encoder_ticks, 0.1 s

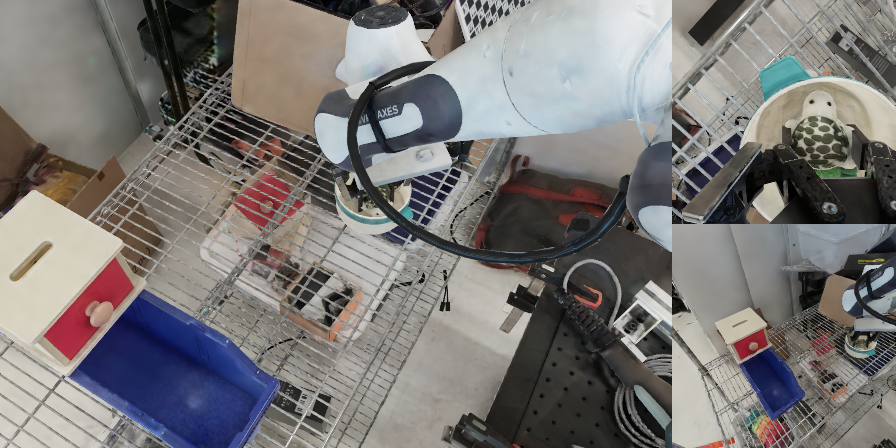R joints 10 54 -23 -92 31 133 11, 648 -109 32, -8 7 -99, 64 77 0, 51. Camera 393 402 847, 29 -45 -84, -84 -54 0
2157,2664,1788,1006,2396,3566,2173,51

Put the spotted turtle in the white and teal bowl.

2158,2661,1787,1005,2396,3565,2172,11
